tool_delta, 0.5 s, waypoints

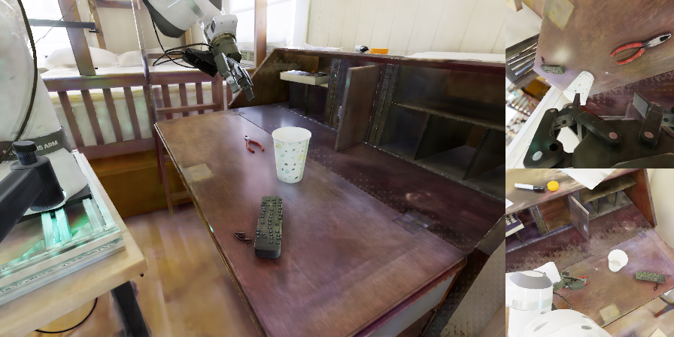R -22 146 699, 37 72 -58, 44 41 80, 87. Camera 296, 0 47 88, 100 0 0

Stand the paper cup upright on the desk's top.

R447449680503477570500
